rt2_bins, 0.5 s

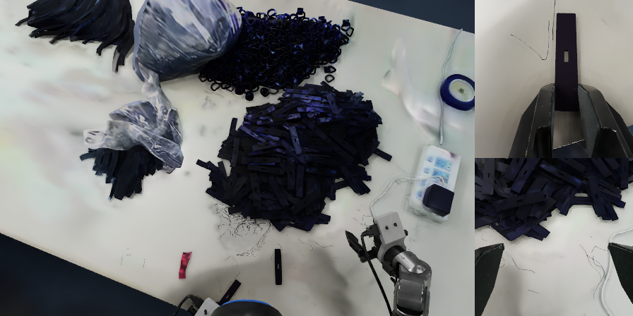R 290 -281 157, 72 29 -63, 35 -94 -2, 82. L 120 66 10, 59 -44 -67, -59 -81 2, 18. Camera 67 25 993, 44 0 -90, 1 -100 1

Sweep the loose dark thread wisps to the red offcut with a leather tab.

0 128 128 128 128 128 128 0 134 147 127 129 129 180 216
